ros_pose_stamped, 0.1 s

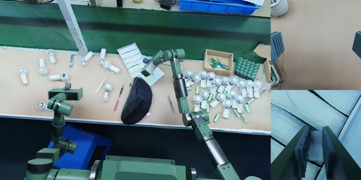R 662 6 23, 22 35 -91, 85 -53 0, 15. L 468 403 80, 58 -1 -82, 2 -100 2, 86. Camera 32 28 1183, 38 2 -92, 7 -100 0
right_pose: {position: {x: 0.6623, y: 0.0060, z: 0.0228}, orientation: {x: -0.853, y: -0.475, z: -0.188, w: 0.102}}
right_gripper: {position: 0.0151}
left_pose: {position: {x: 0.4679, y: 0.4034, z: 0.0802}, orientation: {x: 0.953, y: 0.014, z: 0.304, w: 0.008}}
left_gripper: {position: 0.0859}

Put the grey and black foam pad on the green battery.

right_pose: {position: {x: 0.6616, y: 0.0057, z: 0.0501}, orientation: {x: -0.853, y: -0.475, z: -0.188, w: 0.104}}
right_gripper: {position: 0.0111}
left_pose: {position: {x: 0.4680, y: 0.4034, z: 0.0802}, orientation: {x: 0.952, y: 0.013, z: 0.304, w: 0.008}}
